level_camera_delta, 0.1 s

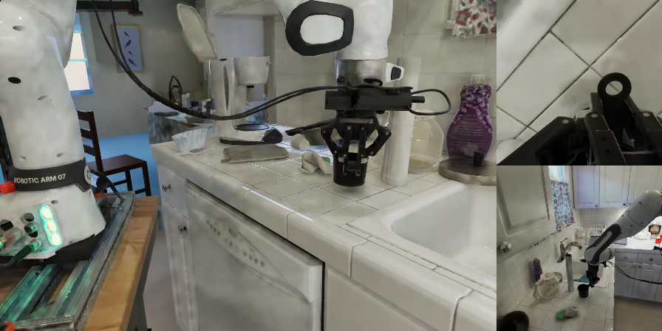R 203 213 667, 0 99 12, -98 -2 22, 21. Camera 282, -1 28 96, 100 4 0

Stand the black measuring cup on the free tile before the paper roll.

R512513500502499497479
